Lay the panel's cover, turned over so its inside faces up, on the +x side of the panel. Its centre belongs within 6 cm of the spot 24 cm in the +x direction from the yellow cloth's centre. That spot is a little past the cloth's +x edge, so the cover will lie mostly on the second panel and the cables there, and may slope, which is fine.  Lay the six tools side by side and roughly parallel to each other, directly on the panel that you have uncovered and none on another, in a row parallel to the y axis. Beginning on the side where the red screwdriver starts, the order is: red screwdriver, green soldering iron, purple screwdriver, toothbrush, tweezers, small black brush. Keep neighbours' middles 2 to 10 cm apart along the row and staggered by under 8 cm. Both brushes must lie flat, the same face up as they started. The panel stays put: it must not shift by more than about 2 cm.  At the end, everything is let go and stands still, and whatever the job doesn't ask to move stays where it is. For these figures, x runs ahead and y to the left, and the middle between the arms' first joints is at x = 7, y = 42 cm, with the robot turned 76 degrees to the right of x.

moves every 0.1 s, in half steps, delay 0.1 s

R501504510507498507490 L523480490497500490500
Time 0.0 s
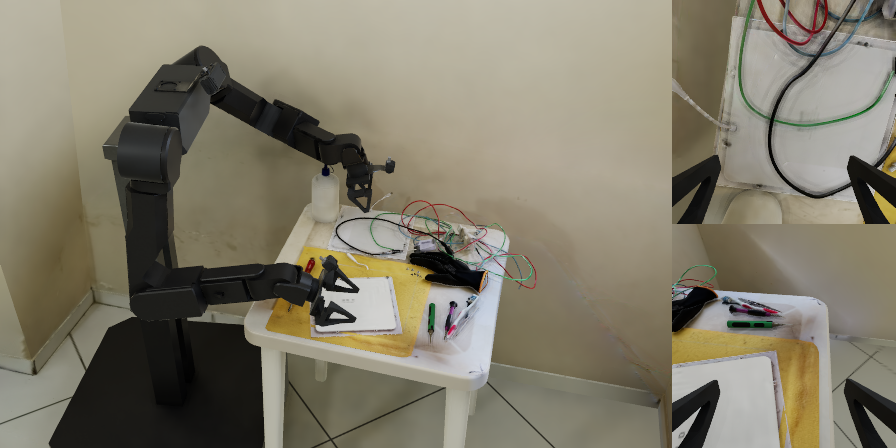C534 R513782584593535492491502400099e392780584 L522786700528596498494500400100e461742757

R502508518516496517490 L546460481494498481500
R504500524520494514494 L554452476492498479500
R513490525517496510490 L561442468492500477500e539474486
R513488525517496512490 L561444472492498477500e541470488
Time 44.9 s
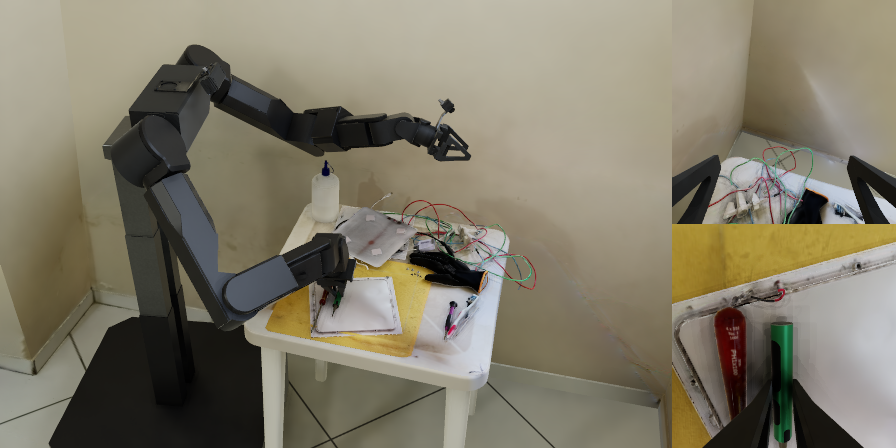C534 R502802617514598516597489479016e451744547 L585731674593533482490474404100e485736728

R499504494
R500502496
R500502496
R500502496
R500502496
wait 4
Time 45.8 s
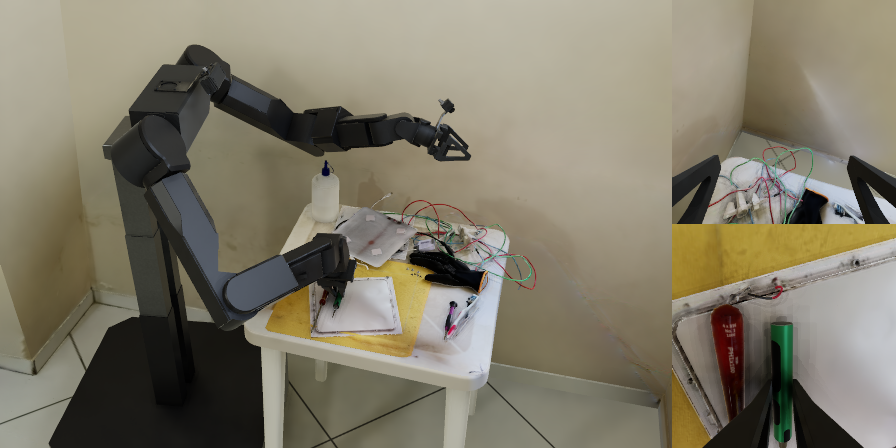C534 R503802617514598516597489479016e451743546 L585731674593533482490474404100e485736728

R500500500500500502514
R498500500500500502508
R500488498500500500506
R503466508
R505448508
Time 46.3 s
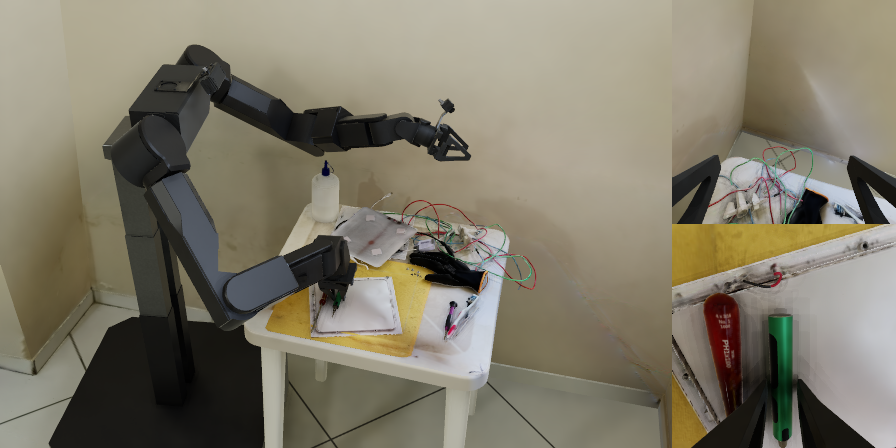C534 R502803614512598513597491478023e452742546 L585731674593533482490474404100e485736728

R512428517505496493500e523462486
R548432517505496487500e536456496
R573450509500494482500
R569474505501500486500
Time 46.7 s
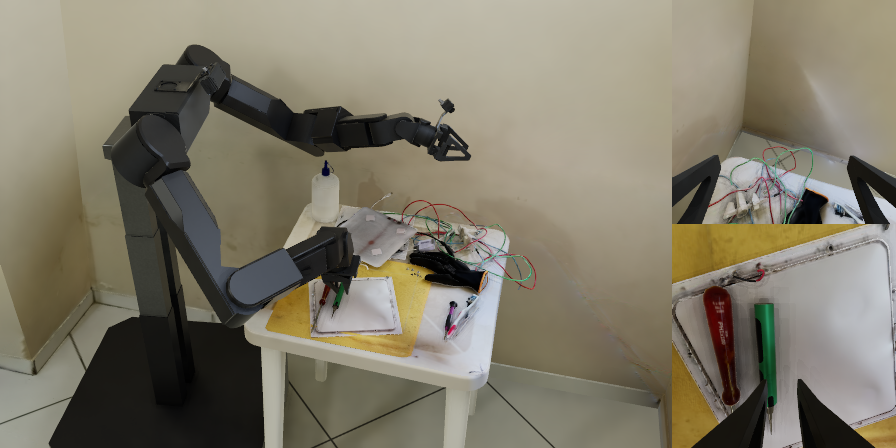C534 R506795612514598512597489477023e455737544 L585731674593533482490474404100e485736728

R567488507501502490506
R576484512501500488506
R585480509501500486500
R558480514501498490500
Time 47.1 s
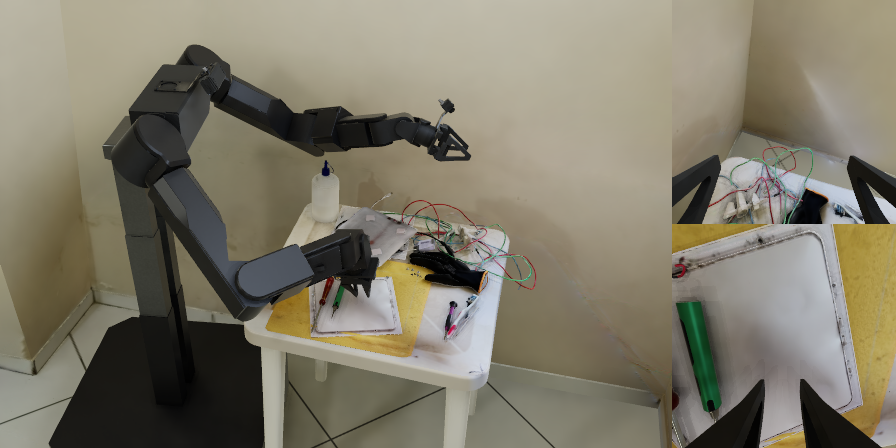C534 R519795609520597509595482475028e459734546 L585731674593533482490474404100e485736728

R556486512499500492500
R566488513501498490500
R584482512501500488500
R560478514501500490500
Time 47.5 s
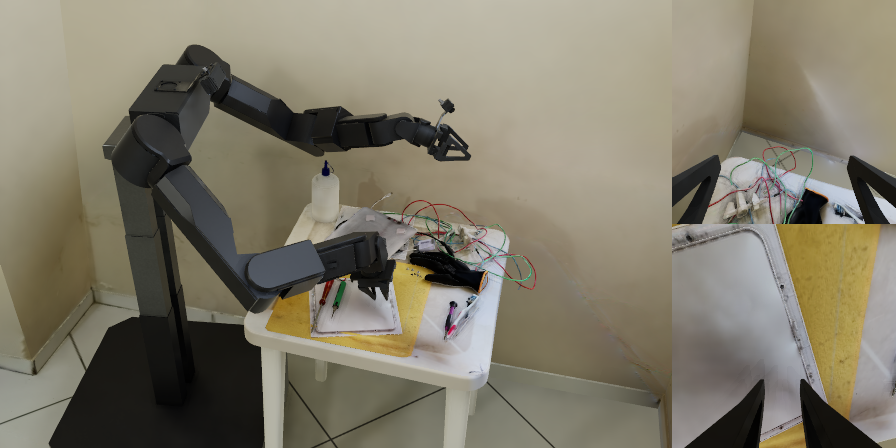C534 R530796606525597507594478474028e464732550 L585731674593533482490474404100e485736728

R556482514499500490508
R564490514499498490508
R580484514501500488505
R560478516501500490500
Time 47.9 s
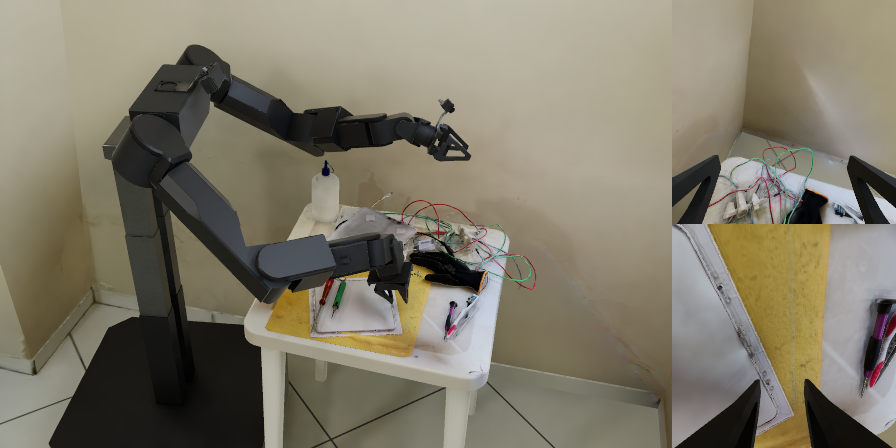C534 R541796604530595505592472473034e469729555 L585731674593533482490474404100e485736728

R556484514499498494500
R564494514499496492500
R576490514499500490500
R556484516501500494500
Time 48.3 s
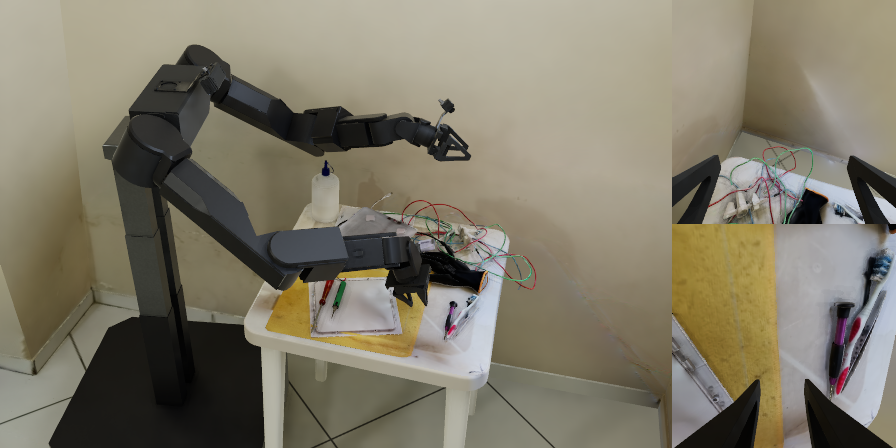C534 R553796601535594503590467472034e475725561 L585731674593533482490474404100e485736728

R546490515500498496500
R542494516
R540492520502498496500
R538486522
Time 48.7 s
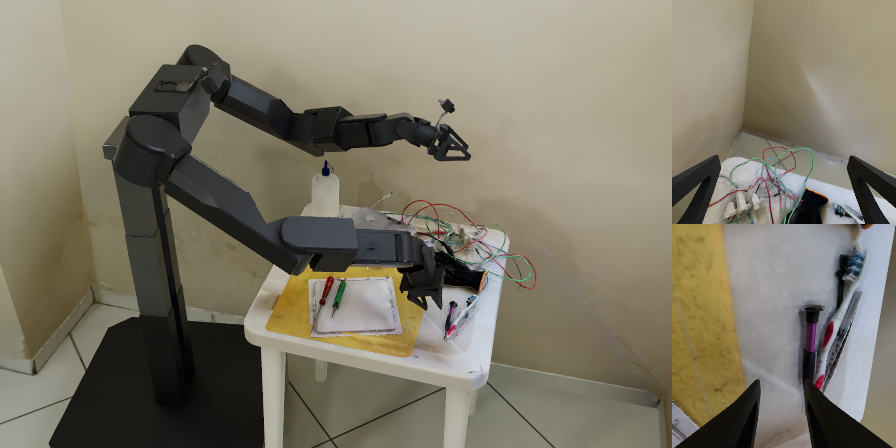C534 R561797599536593502589466471034e480721569 L585731674593533482490474404100e485736728

R530488523
R526488523500496496500
R525486528
R523486530
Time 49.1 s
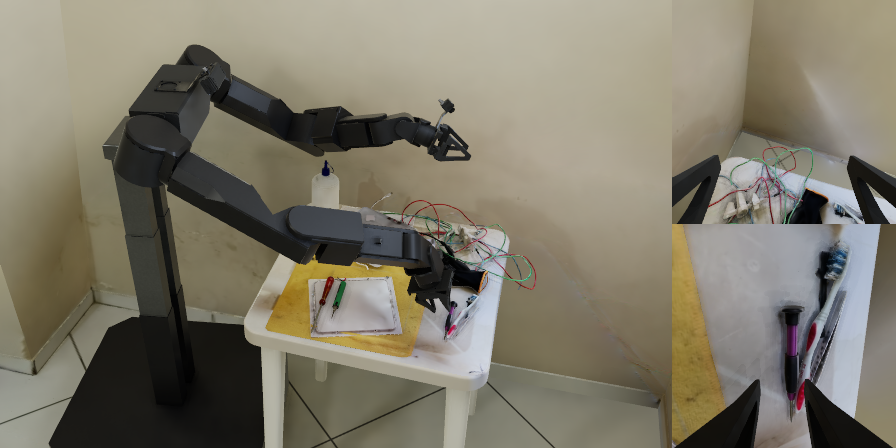C534 R565798598538593501589464470034e484718575 L585731674593533482490474404100e485736728

R523484530
R525486530
R519486530
R511484529e506496516
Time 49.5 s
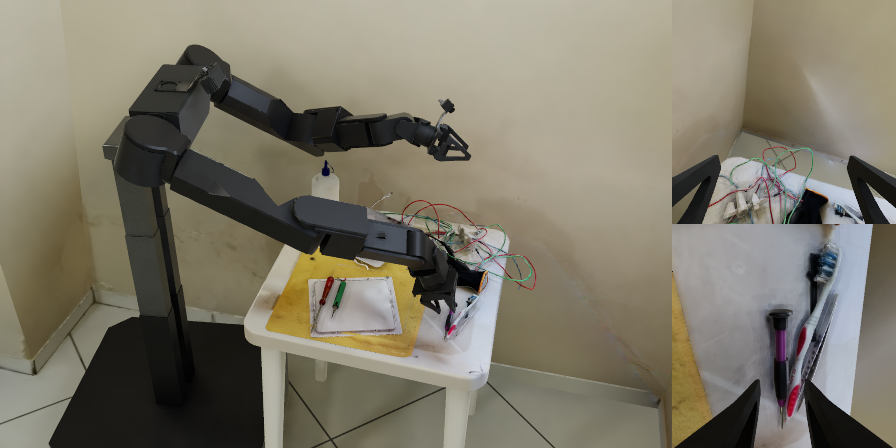C534 R568798597538592501589464471034e486716580 L585731674593533482490474404100e485736728

R507484531e500500502
R508486539508498495500
R504490540506496497500
R504490544508494497500
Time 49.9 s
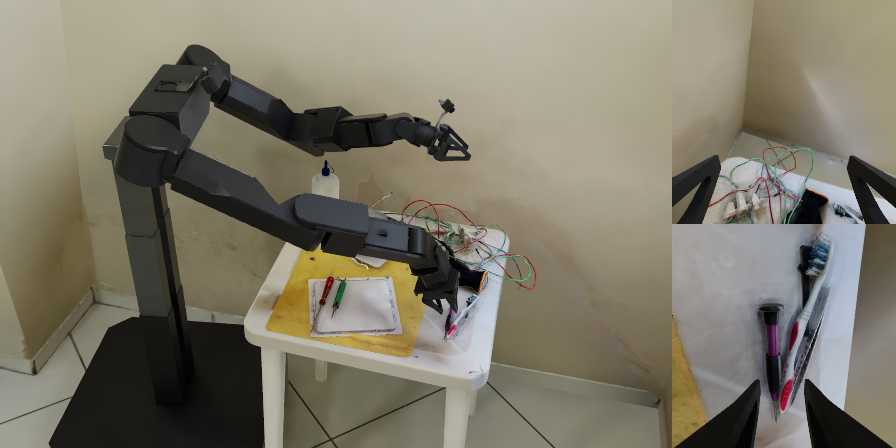C534 R569797596539592498588463471034e486716581 L585731674593533482490474404100e485736728

R503494532506496497500
R502496522
R500498516
R499502508
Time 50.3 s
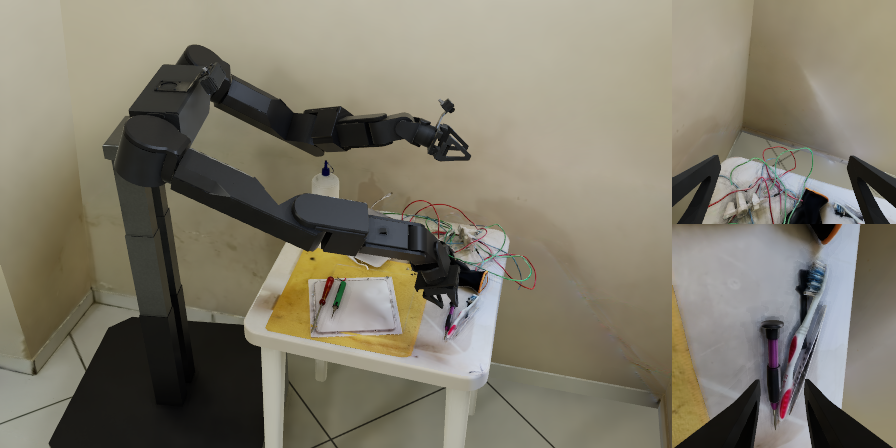C534 R570796600540592501588462472034e486716581 L585731674593533482490474404100e485736728

R498504504e503498508
R498504502
R497504492492498501500
R502498496
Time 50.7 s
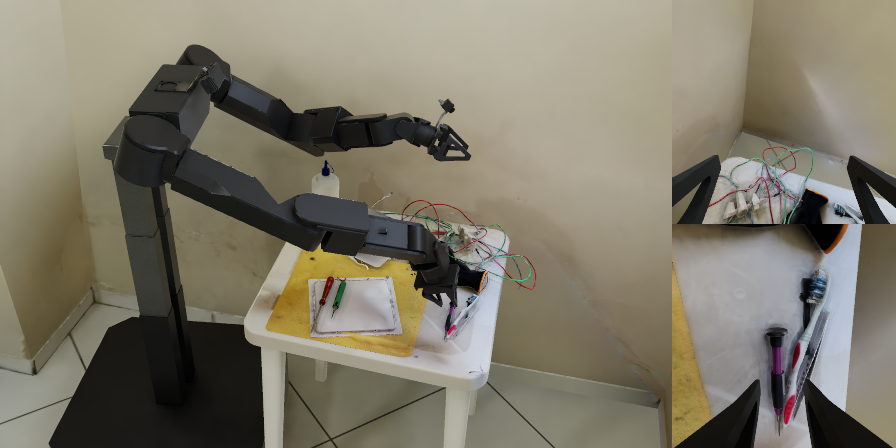C534 R569796601540592502588463471034e486716581 L585731674593533482490474404100e485736728

hold
hold
hold
hold
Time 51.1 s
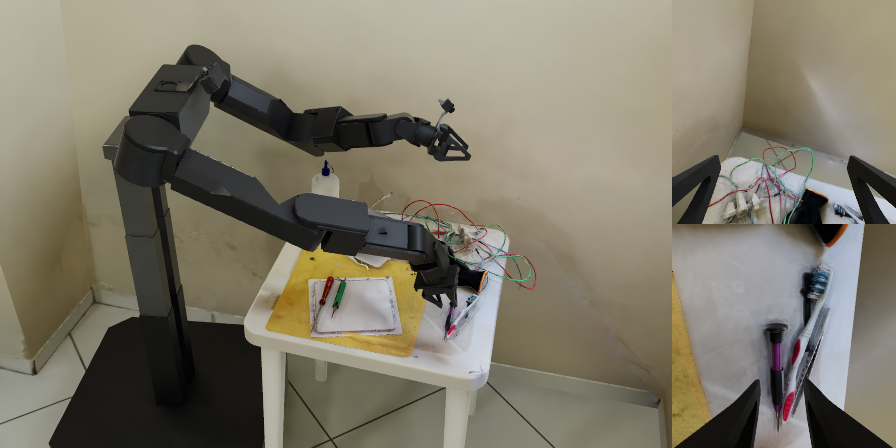C534 R569796600539592501588462472034e486716582 L585731674593533482490474404100e485736728

hold
hold
hold
hold
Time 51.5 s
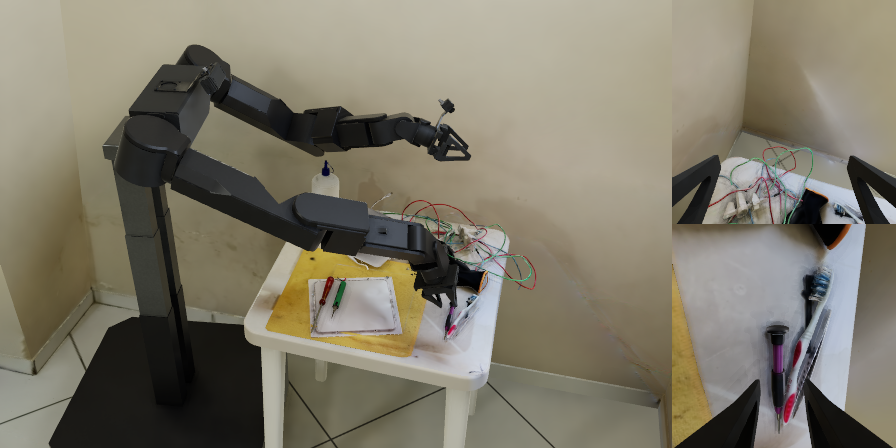C534 R569797601539592501588463472034e486716582 L585731674593533482490474404100e485736728

hold
R500510502502500498500
R501518506502498496500
R497522506
R494528501496498498500
R493532491496502498500
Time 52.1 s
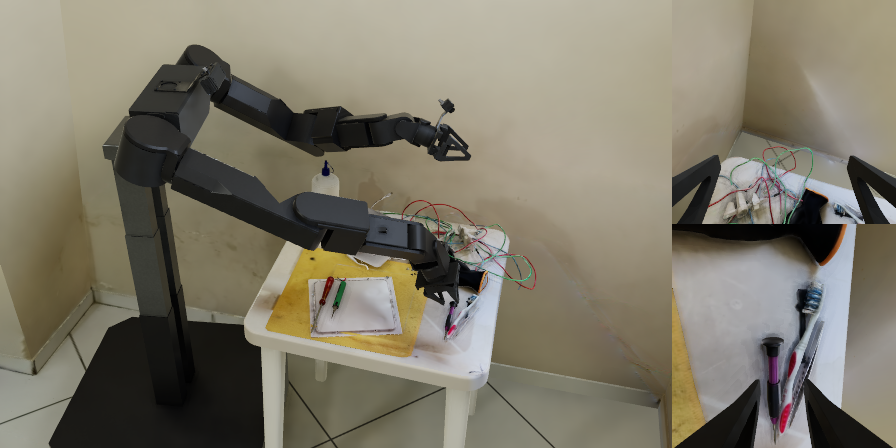C534 R571796604543590504587459472034e487716583 L585731674593533482490474404100e485736728

R490536485496502498500
R492534485
R492532485498500498500
R493526487e496516500
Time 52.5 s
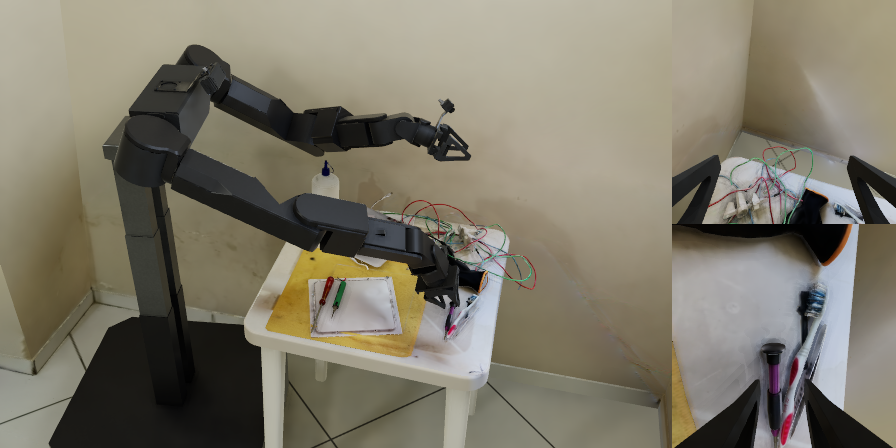C534 R572799603546589504586456472034e486717584 L585731674593533482490474404100e485736728

R489526487
R489522487
R491516487
R491516491
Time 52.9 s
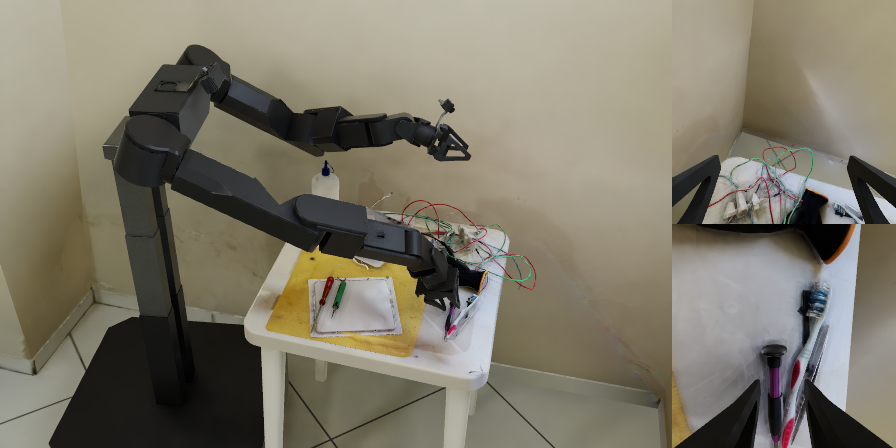C534 R572800603547588504585456472034e486718585 L585731674593533482490474404100e485736728

R491514491
R491516489
R493514491
R495508492
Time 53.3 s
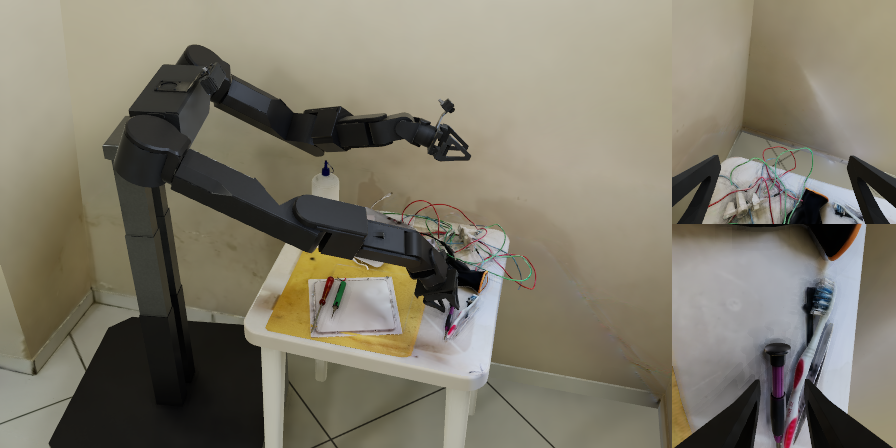C534 R571802603547588503586456473034e486719585 L585731674593533482490474404100e485736728

R500502496
hold
hold
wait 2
R500502502500500498481
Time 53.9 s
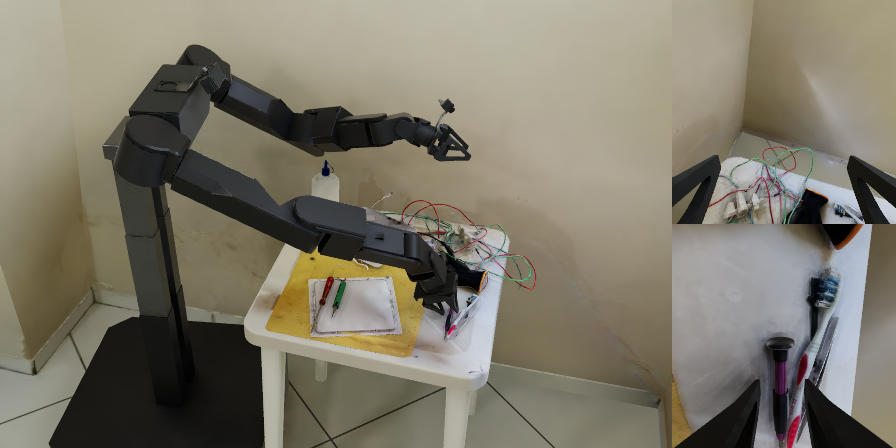C534 R571803601546589502586456473034e486719585 L585731674593533482490474404100e485736728

R502504502500500496481
R500508502500500496490
R500508502
R500506502
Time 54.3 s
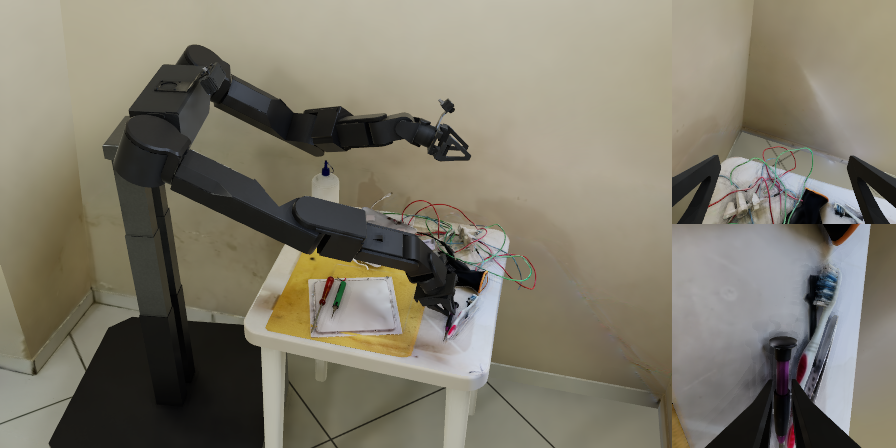C534 R571803601548588501584454472014e486720585 L585731674593533482490474404100e485736728

R502504502500500498500
R500504500500500498485
R498504498500500498485
R498504496498500500492
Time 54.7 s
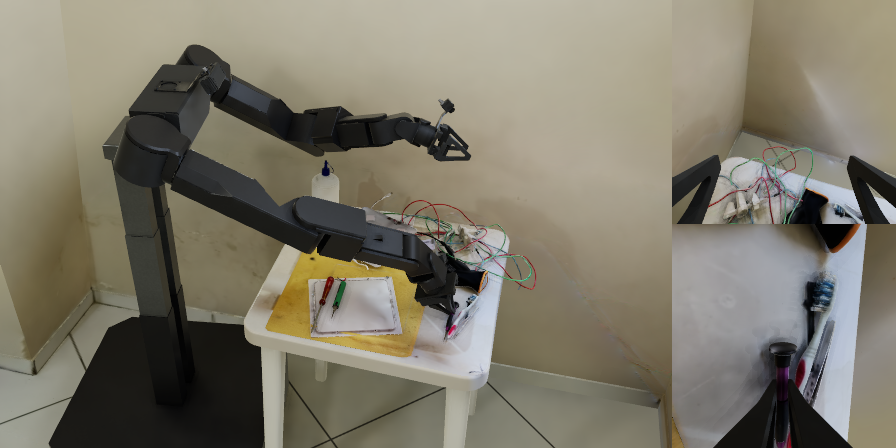C534 R572803602549587502584453472009e486720585 L585731674593533482490474404100e485736728

R496504498500498500492
R497504494500500500492
R498492496
R498480496
R500464498
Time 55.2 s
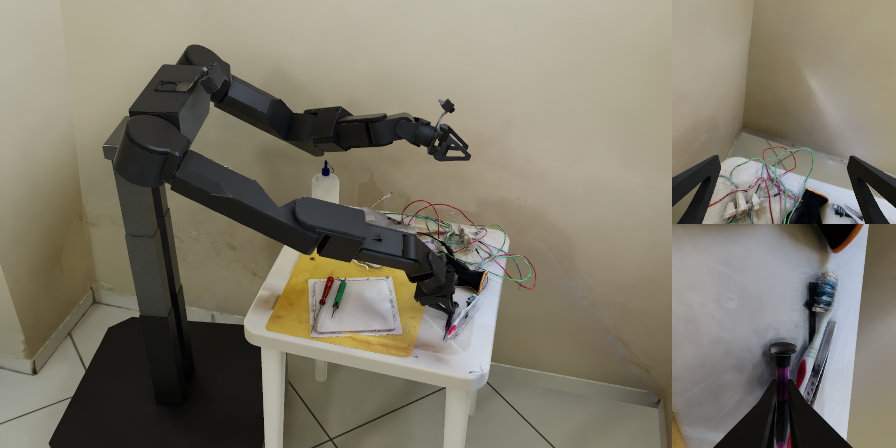C534 R571803602549587501584453473009e485720584 L585731674593533482490474404100e485736728

R504452504
R480452516506498497492
R454456525506496497492
R461474528510492497492
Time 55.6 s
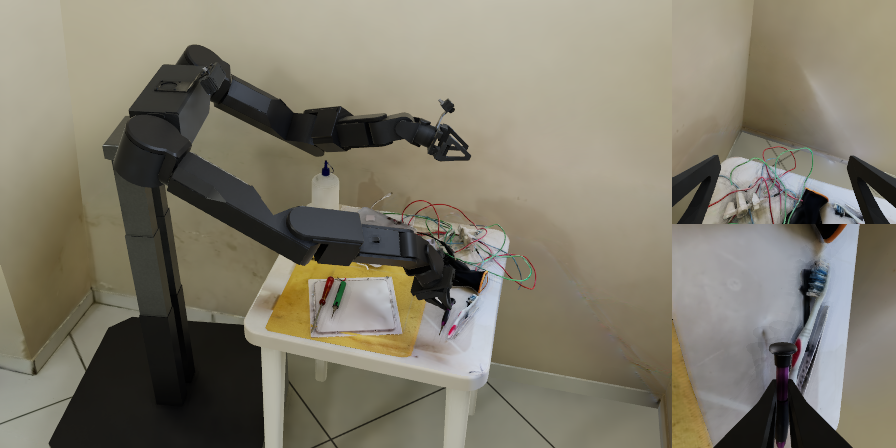C534 R568797600548588498584453473009e482721574 L585731674593533482490474404100e485736728

R451492531508492499492
R443486534506494499492
R431484537508492499492
R430488525506494501492
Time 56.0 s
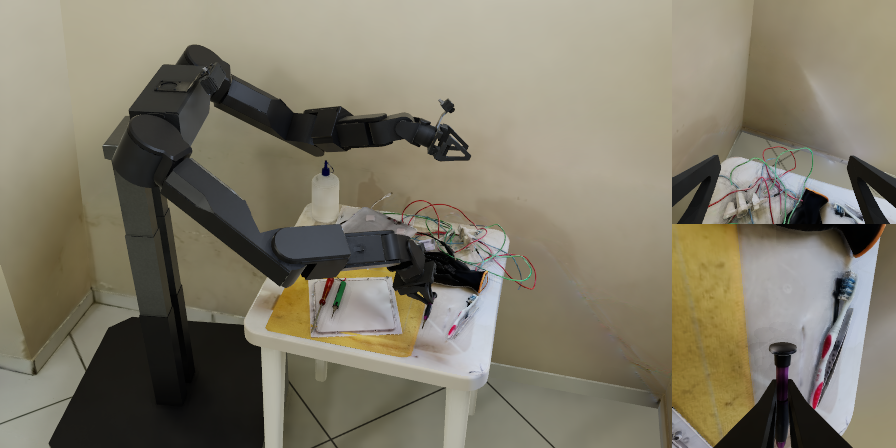C534 R556797604547588501586455475009e475726562 L585731674593533482490474404100e485736728

R429488529508494501492
R433482531508494499492e456532462
R430484527506494499492e456532464
R430486527506494499492
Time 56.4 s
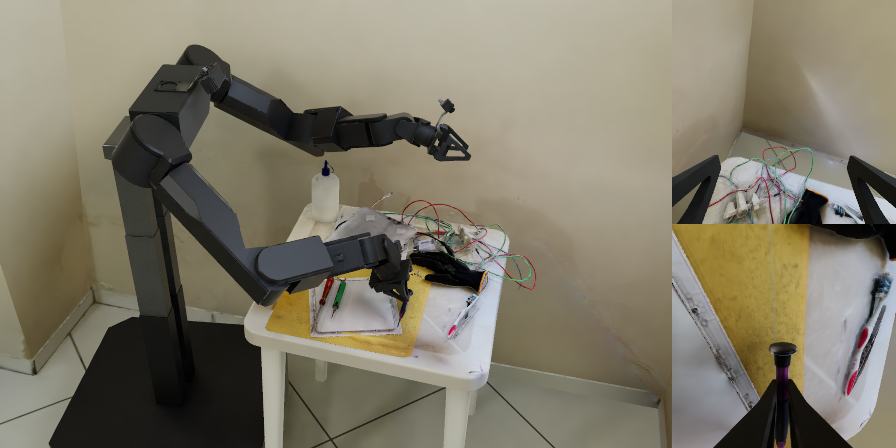C534 R542797607545589503587457477009e467732554 L585731674593533482490474404100e485736728

R430484525506494499492
R432482523506496499492
R430484523506494499492
R428486525506494501492
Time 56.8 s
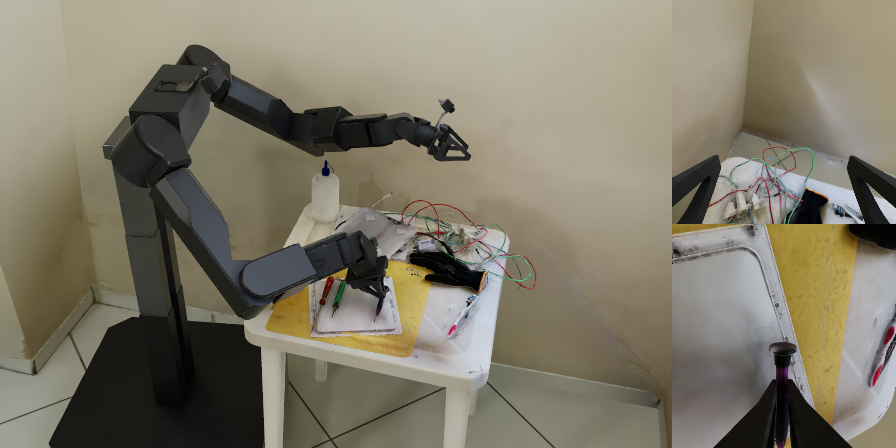C534 R527797611544590505588457479009e459737549 L585731674593533482490474404100e485736728

R434488521504496502492
R446490520506496501492
R455492515506496501492
R463492510
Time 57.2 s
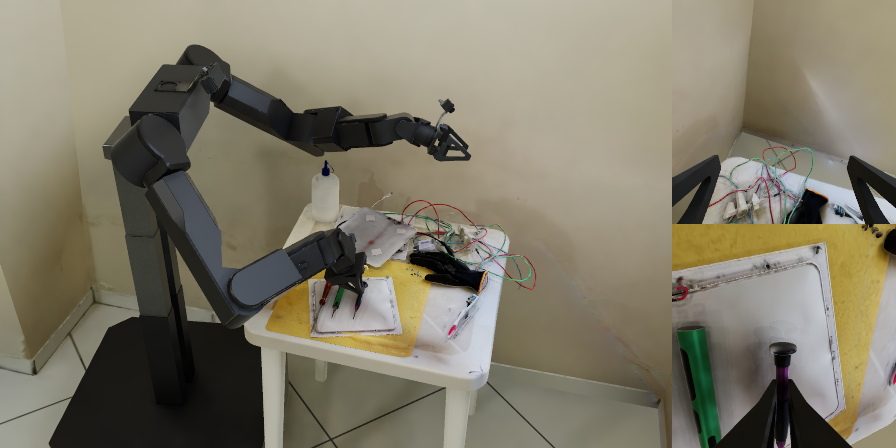C534 R515797614543590507589459481009e454740545 L585731674593533482490474404100e485736728

R478492504
R490502505
R498508500
R500512498
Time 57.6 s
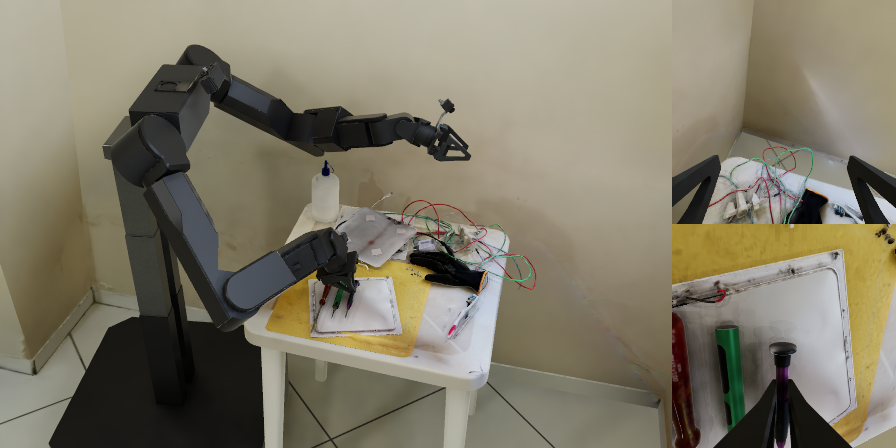C534 R511797616542590509590460481009e452741544 L585731674593533482490474404100e485736728

R500516496
R502516496
R501520494
R503516494
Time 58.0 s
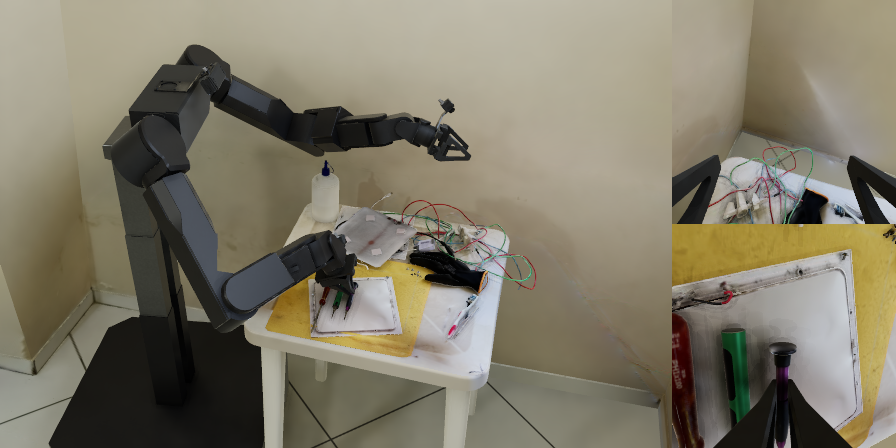C534 R510800616543590510589460481009e451742545 L585731674593533482490474404100e485736728

R503514494
R506508495e496510504
R506504497e496508504
R504502502
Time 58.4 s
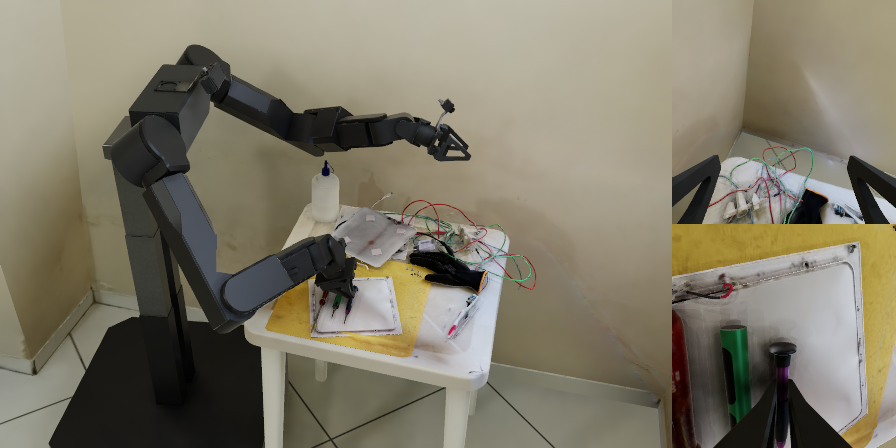C534 R510801615543590509589459481009e450743545 L585731674593533482490474404100e485736728

R504502502
R504504502
R504502502
R504502500
R502502500
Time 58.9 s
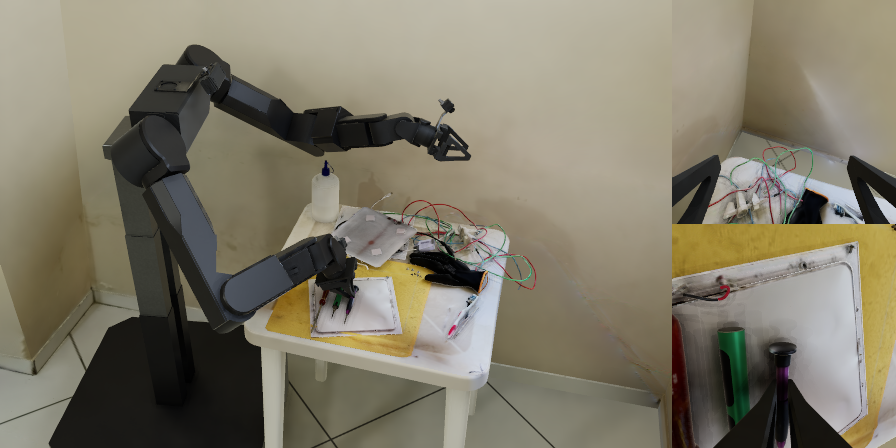C534 R511801615543590509589459481009e450743545 L585731674593533482490474404100e485736728

hold
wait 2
R500502498500500500514
R498502498498500500513
R498490496498500500511
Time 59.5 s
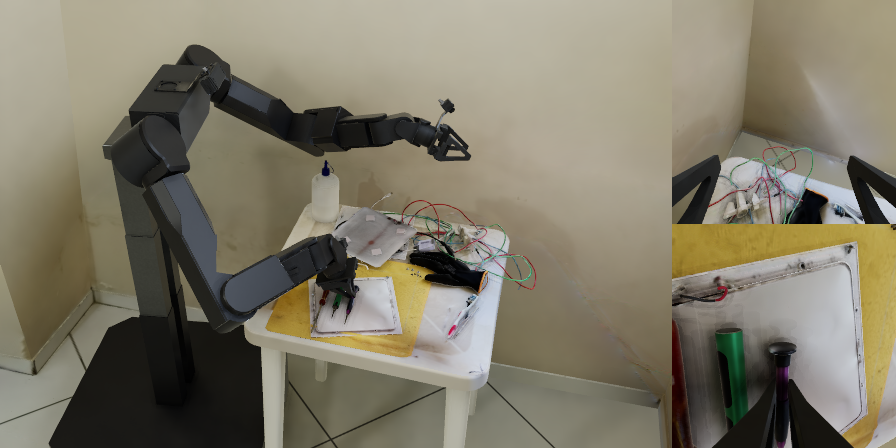C534 R511802615543590509589460480014e450743545 L585731674593533482490474404100e485736728

R498470502
R502450502
R509430505504498496500
R544438496509502491500
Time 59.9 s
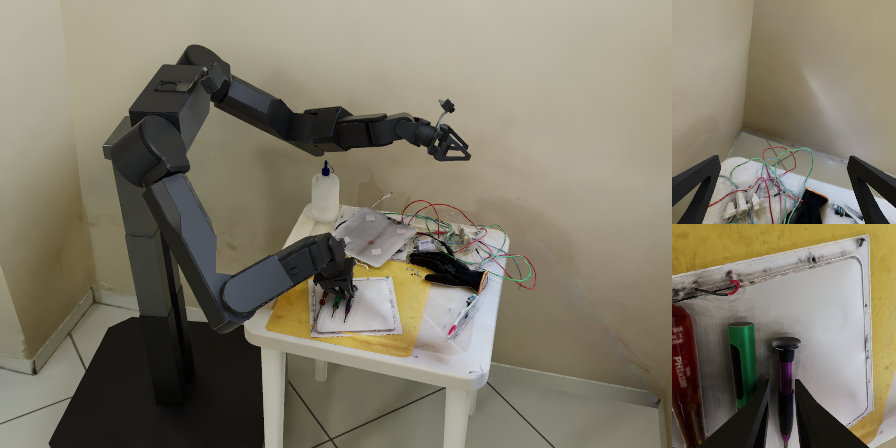C534 R509800615540592507591462480019e450743545 L585731674593533482490474404100e485736728

R577450486513508489500
R578468476509512493500
R580480476508512495506
R583480488510512495506
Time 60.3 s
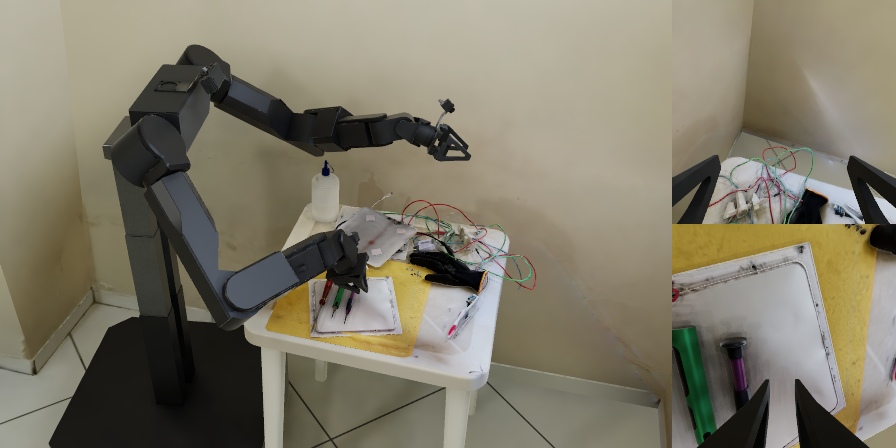C534 R519796613543590511588461474021e453740545 L585731674593533482490474404100e485736728

R591476489511512493500
R593476485511512493500
R590478479509514493500
R591478481512514495500e533488527
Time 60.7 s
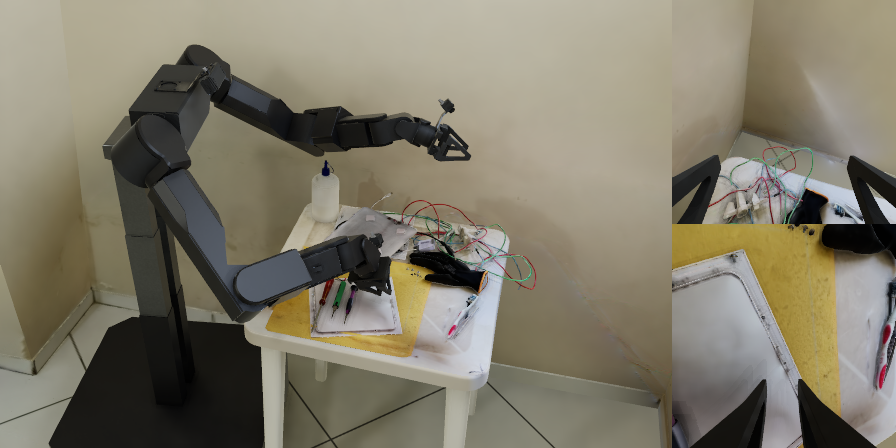C534 R533796611546588515585461465024e458739549 L585731674593533482490474404100e485736728

R589478483512512495506
R593478483509514493506
R594476476507514491500
R594478476507512493500
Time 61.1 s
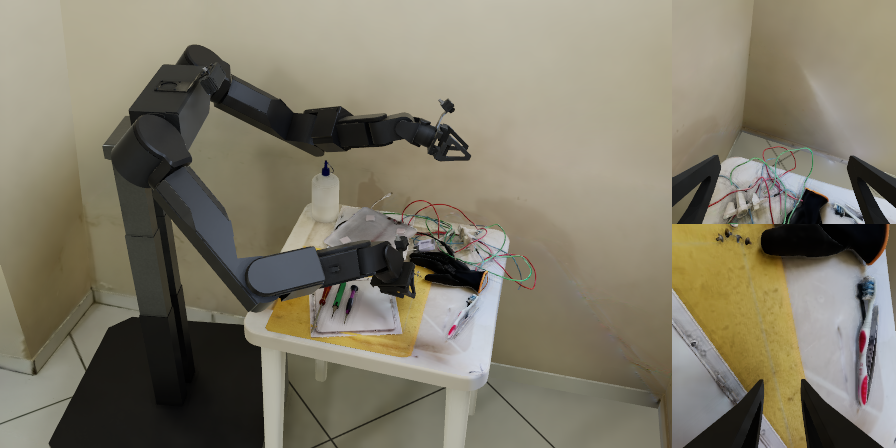C534 R547796609548585519582464455029e464737555 L585731674593533482490474404100e485736728

R592482477506512495500
R586484477505512493500
R560482482502508496500
R546488481500506498500
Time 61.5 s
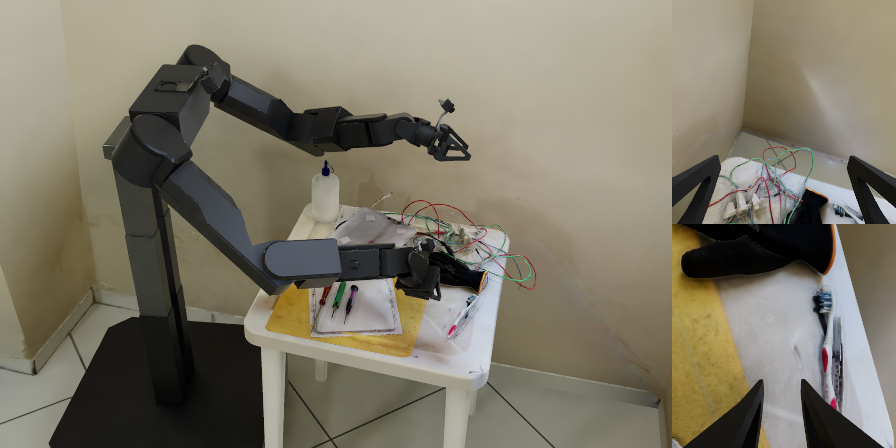C534 R562796607552583521578465448029e472733563 L585731674593533482490474404100e485736728

R549486485
R547484487500504496500
R543480490
R535482488
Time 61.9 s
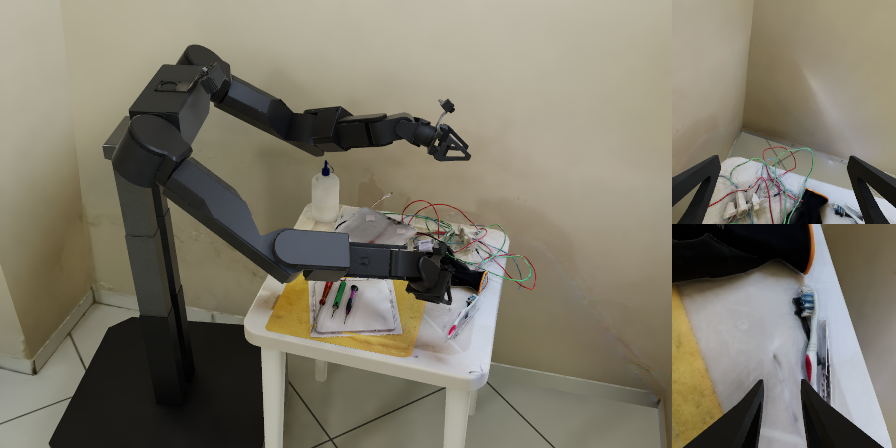C534 R568798605552582522576466445029e477729568 L585731674593533482490474404100e485736728

R531482489
R531480491498502496500
R531478493
R530478495
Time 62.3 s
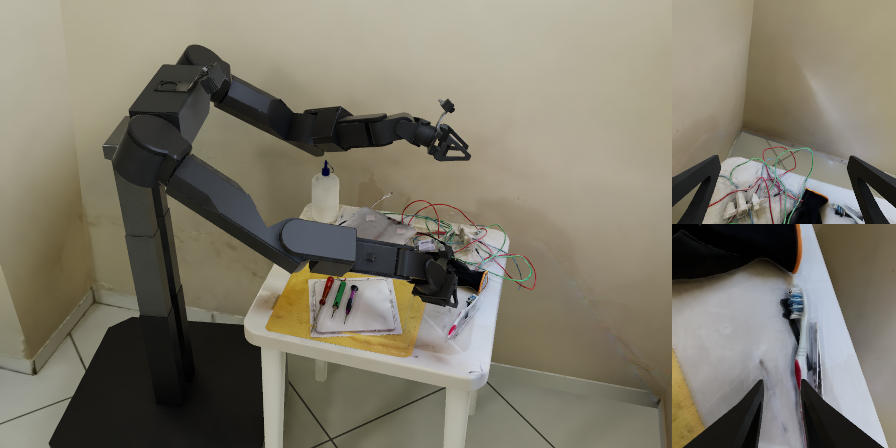C534 R572799604553582521576466444029e480726573 L585731674593533482490474404100e485736728

R529476493498500496500
R523476494
R519474492
R516476494
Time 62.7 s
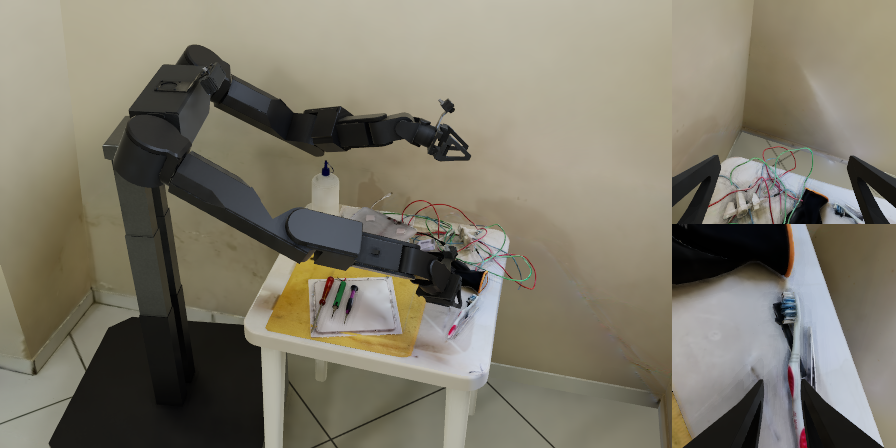C534 R574799604552582521575467444029e483724578 L585731674593533482490474404100e485736728

R516474496
R516474498497500494500
R516472500499498494500
R514476501
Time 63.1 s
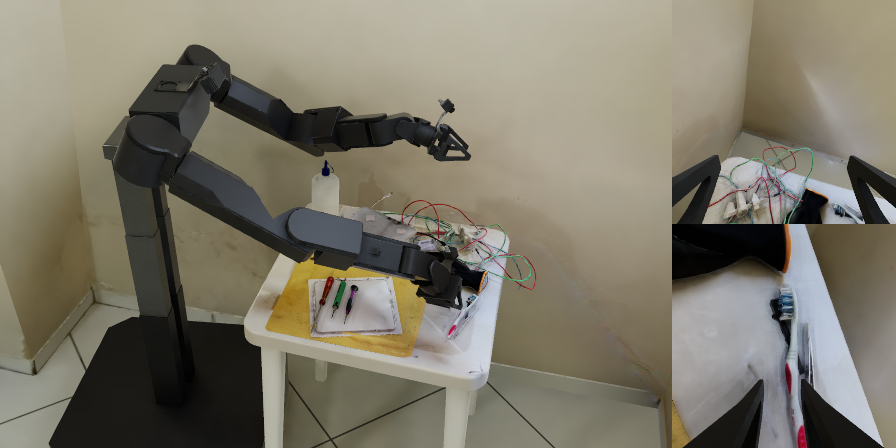C534 R574799603553582520575466443029e483723578 L585731674593533482490474404100e485736728

R510480499
R504492498
hold
R498504498
